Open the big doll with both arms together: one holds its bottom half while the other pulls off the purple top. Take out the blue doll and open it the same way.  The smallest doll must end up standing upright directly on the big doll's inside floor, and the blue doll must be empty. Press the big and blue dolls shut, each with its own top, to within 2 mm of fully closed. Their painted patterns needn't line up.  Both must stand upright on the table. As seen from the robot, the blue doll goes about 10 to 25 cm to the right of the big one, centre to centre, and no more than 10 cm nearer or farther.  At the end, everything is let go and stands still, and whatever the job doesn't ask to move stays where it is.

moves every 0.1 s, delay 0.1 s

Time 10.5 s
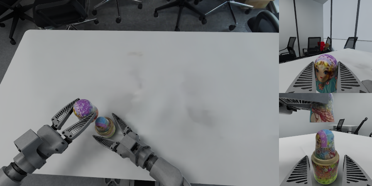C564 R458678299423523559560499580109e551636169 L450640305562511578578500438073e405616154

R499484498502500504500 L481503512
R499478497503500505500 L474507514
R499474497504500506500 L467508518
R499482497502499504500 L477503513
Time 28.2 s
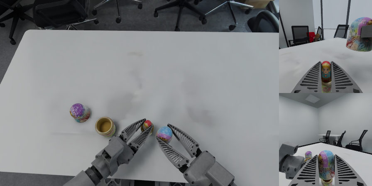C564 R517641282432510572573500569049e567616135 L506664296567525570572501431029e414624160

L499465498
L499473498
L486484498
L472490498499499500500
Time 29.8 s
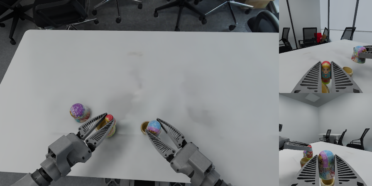C564 R508651291431511572572501569049e564624144 L469651298561526575577500437029e407614149

R490510515 L479503498
R494511510 L490502499
R496514507 L498501499
R497514505
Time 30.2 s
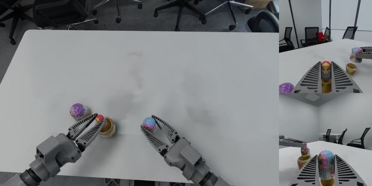C564 R505656295431511572573501569049e562627149 L461653298560526575578500437029e405612149

R497511505
R498508504
R498506504
R498506503
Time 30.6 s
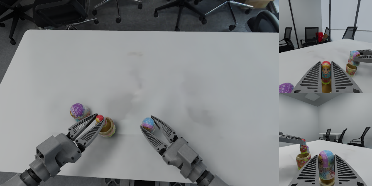C564 R504661296432511572573501569049e561629151 L462653297561526575578500437029e405612149

R498506503
R498505503
R498505503
R498504502
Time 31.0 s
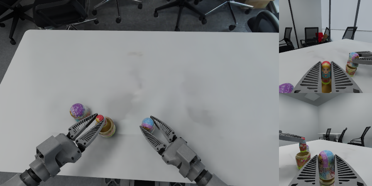C564 R504663296432511572573501569049e560629152 L462652297561526575578500437029e405612149

R498502502
R498500502
R499500502
hold
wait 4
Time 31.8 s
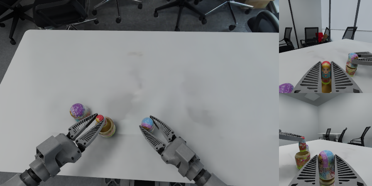C564 R503664297432510572573501569049e560630153 L462652297561526575578500437029e405613149

hold
R500505500 L500512500
R500509500 L500523500
R500507501 L501520501
R500505501 L500516502
R500505500 L501515501
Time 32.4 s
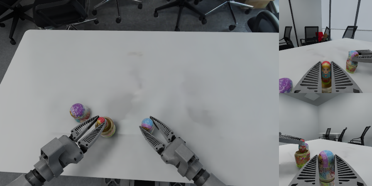C564 R503666297432510572573500569049e560630154 L461659297561526575578500437029e406614150

R500505500 L501515501
R500504500 L501513501
R500504499 L501511501
R500505499 L501508501
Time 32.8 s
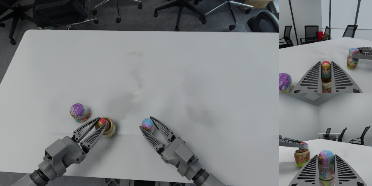C564 R503668297432510573573500568049e559630154 L461664298561526575578500437029e407615151

R499505499 L501507501
R499504499 L502507500
R500504499 L502507500
R500505499 L502506501
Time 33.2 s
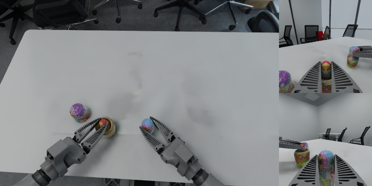C564 R503668297432510573573500568049e559631155 L461667298561526575578500437029e407616152

R500505499 L501505501
R500505499 L501503500
R500505499 L502502500
R500505498 L502502500
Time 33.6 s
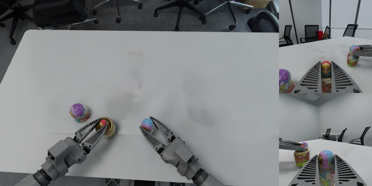C564 R503668298432509573573500568049e559631155 L461668298561526575578500437029e407617152

R500505498 L502502500
R500505498 L502501500
R500505498 L502501500
R500505498
R500505498
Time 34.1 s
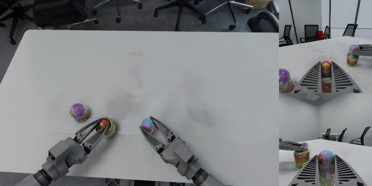C564 R503668298432509573573500568049e559631155 L462669298561526575578500437029e407617153

R500505498
R500505498
R500503498499500499540 L500500500500500500515
R500501498499500499540 L500500500500499500515
R503502495498501499538 L498489498501499499511
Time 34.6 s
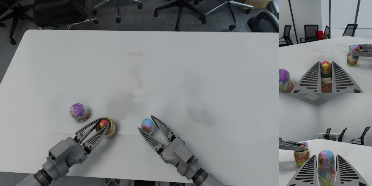C564 R503668298432510573573499568072e559631155 L462668298561526575578500437037e407617152

R507506492498501499517 L496478496502500498500
R510507489497500498508 L486473497502500497540
R511504488497500498500 L480474499502500497540
R507503490 L485484499501500498540
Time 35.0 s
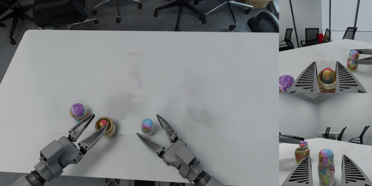C564 R505669295433512573573499568099e560629152 L458659297561522576578501437070e407615151

R507503490497500499500 L481497504501500498530
R509503489497500498500 L472505510502500498519
R509503488497500498500 L466504515503499498506
R510503486497500498500 L466503516503499498500
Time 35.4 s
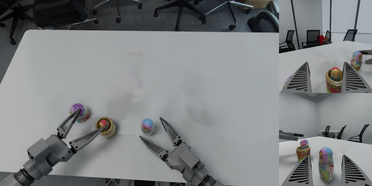C564 R508668292433515573574499568099e562627149 L449659300562519576578500437108e405615154

R511503486496500498500 L466503516503500498500
R511503486496499498500 L468502515503500498500
R507503489497499498500 L478499510502499498500
R506503491 L482499508502499498500
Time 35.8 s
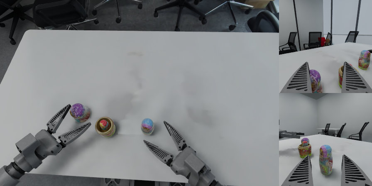C564 R512668288434519572574499568099e564624145 L438661305562515577578500437108e402618161

R506503491498500499500 L483500508
R506503491 L482500508
R505503492498500499500 L485498507502500499500
R504502493 L488498505
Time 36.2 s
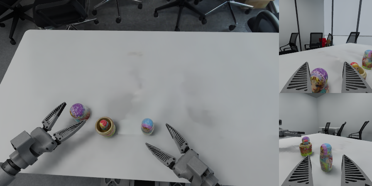C564 R514669286434521572574499568099e565623143 L432662308562513577578500437108e401619165

R504502494 L490498505
R504503495498500499500 L491498504
R503502496 L492498503501499499500
R503502495 L492498503
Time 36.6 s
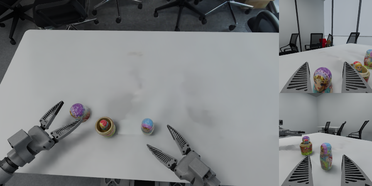C564 R515668285434522572574499568099e566622141 L429662309562512577578500437108e400620168

R503503495 L492498503e493496506
R503502495498500500500 L492498503501500499500e491495507
R502501496 L495499502
R501502497 L497499501
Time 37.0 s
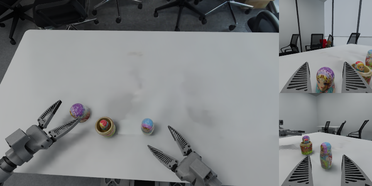C564 R516668284434523572574499567099e566621141 L427662310562511578578500438108e398619170

R501503497 L499498500
R501503498 L499498500
R501502498 L500498500
L500498500
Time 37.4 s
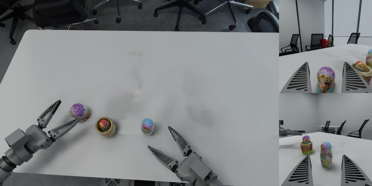C564 R516669284434524572574500568099e566621140 L426662310562511578578500438108e398619170

hold
hold
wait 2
L503513504
L506524508
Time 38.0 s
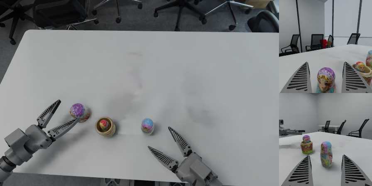C564 R516669283434524571574500568099e566621140 L427662310562511578578500438108e398619171

L505522509
L503517508501499500494
L503516506501500500494
L504515506500500500488e498502513
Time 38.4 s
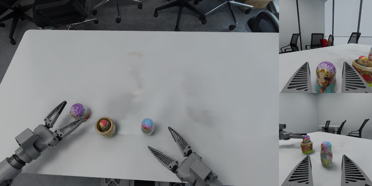C564 R516669283434524571574500568099e566621140 L429670313562510578578500438104e400622176

L503512506500500501488e496500511
L499509505500499501492
L499506505
L500506504
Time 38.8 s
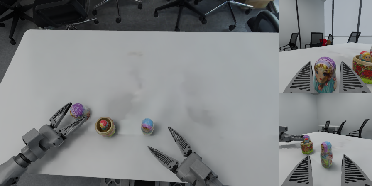C564 R516669283434524571574500568099e566621140 L430675314562510578578500438090e400623180

L500507503
L501508503
L502507503
L502506502e496498507
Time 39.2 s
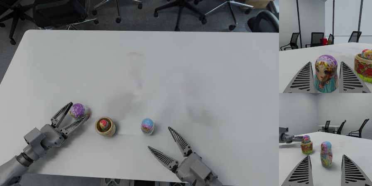C564 R516669283434524571574500568099e566621140 L430677315562510578579500438090e400624182

L501504501500500501494e496498505
L496500502500500501494
L497500501500500500488
L498500501500499500488
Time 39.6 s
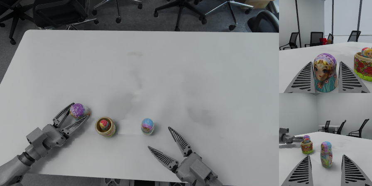C564 R516669283434524571574500568099e566621140 L431678315562510577578500437081e399624184

L498499501500499500488
L498500500500500500488
L499502500500500500494
L500500501500500500494
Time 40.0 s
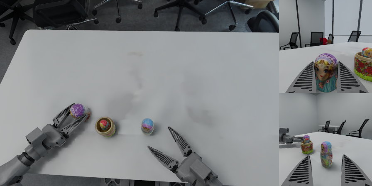C564 R516669283434524571574500568099e566621140 L431678316562510578578500438072e399624183

L500500500500500500494
L500500500500500500504
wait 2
L502490499
L503480498
L505469496
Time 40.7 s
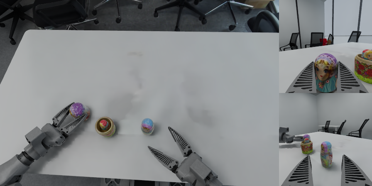C564 R516669283434524571574500568099e566621140 L431675316562510578578500438072e399623182

L507463494
L514459491
L519458488
L525469484
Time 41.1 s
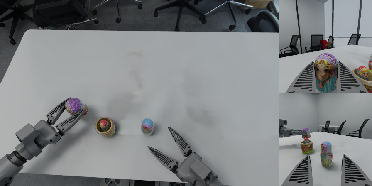C564 R516669283434524571574500568099e566621140 L435659314562510578579501438072e396618172

L530481482
L527488483
L528495483
L529501483
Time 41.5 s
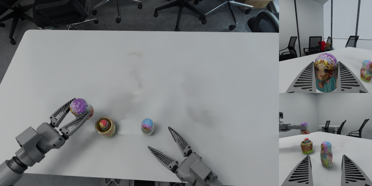C564 R516669283434524571574500568099e566621140 L445650309562509578578500438072e396614162

L529503483
L517502489
L515502491
L516502492
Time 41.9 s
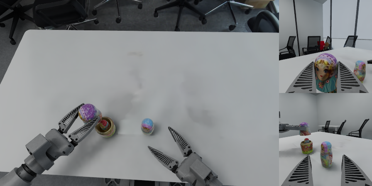C564 R516669283434524571574500568099e566621140 L453651303562510578578500438072e399613157

L516501491
L512501493
L510501494
L508500495
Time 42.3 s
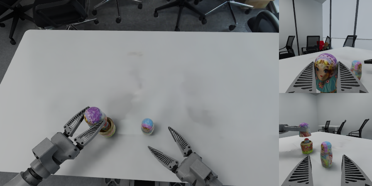C564 R516669283434524571574500568099e566621140 L458651301562510578578500438072e400613154

L507500496
L507500496
L507500496
L507500496
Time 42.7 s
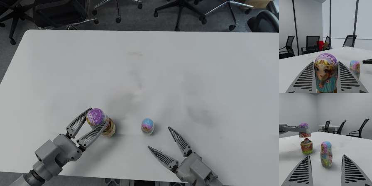C564 R516669283434524571574500568099e566621140 L461651299562510578578500438072e401612153

L506500497
L504500498
L503500499
L502500499
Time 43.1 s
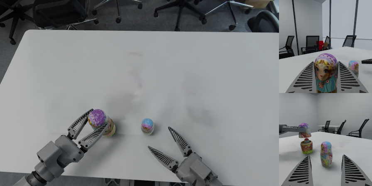C564 R516669283434524571574500568099e566621140 L462651298562510578578500438072e402612153

L502499499
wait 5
L500507501
L500514502
L499517502
L500515501
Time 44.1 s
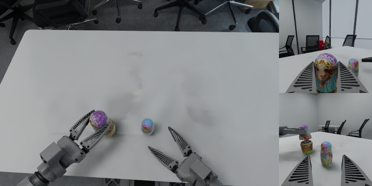C564 R516669283434524571574500568099e566621140 L462655298562510578578500438072e402614153

L500513501
L500507501
L500505501
L501506501
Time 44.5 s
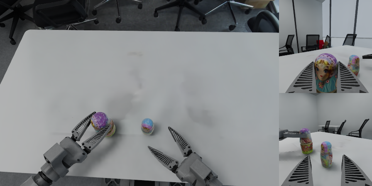C564 R516669283434524571574500568099e566621140 L462659299562510578579500438072e403615155

L501507500
L501506500
L501506500
L501506501
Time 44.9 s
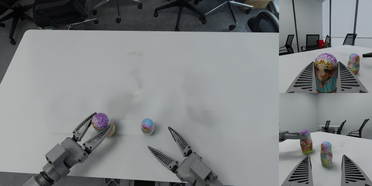C564 R516669283434524571574500568099e566621140 L462662299562510578579500438072e404616156

L500508500
L500506500
L500504500
L500504500
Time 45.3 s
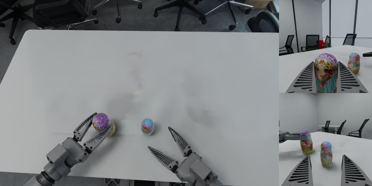C564 R516669283434524571574500568099e566621140 L462663299562509578578500438072e404617156

L500504500
L500504499
L500504499
L500504499
L500504499
L500502499499500500540
L500500499499500500540
L496495493499500500528
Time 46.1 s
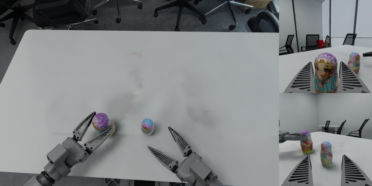C564 R516669283434524571574500568099e566621140 L462663299562510578578500438096e404617156

L490491487500500500508
L484484479
L481477474
L482476473
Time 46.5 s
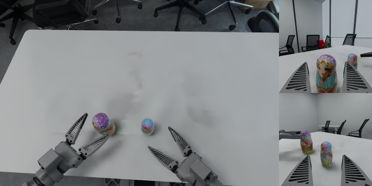C564 R516669283434524571574500568099e566621140 L457658293562510578579500438114e403612151

L484478473
L487482478
L490486483
L495491491
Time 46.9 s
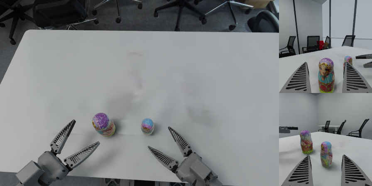C564 R516669283434524571574500568099e566621140 L451651285562510578578500438114e401604144

L499495496
L500497499
L499497500
L499497500
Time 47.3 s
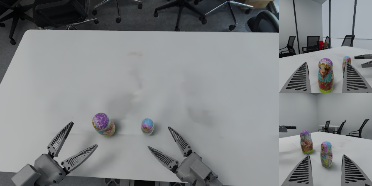C564 R516669283434524571574500568099e566621140 L450650283562511578578500438114e401602142

L499497500
L499498500
hold
hold
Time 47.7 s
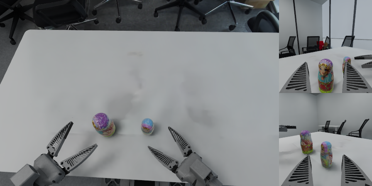C564 R516669283434524571574500568099e566621140 L450649283562510578578500438114e401602142

hold
hold
hold
hold
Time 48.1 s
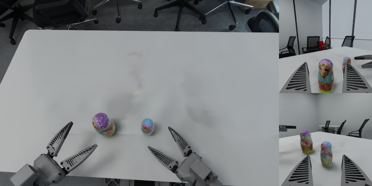C564 R516669283434524571574500568099e566621140 L450649283562510578578500438114e401601142

hold
hold
hold
hold
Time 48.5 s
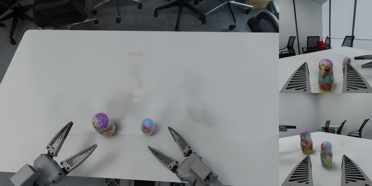C564 R516669283434524571574500568099e566621140 L450649283562510578578500438114e401601142

hold
hold
hold
hold
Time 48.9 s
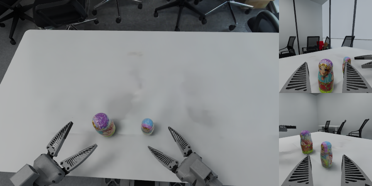C564 R516669283434524571574500568099e566621140 L450649283562510578578500438114e401601142

done
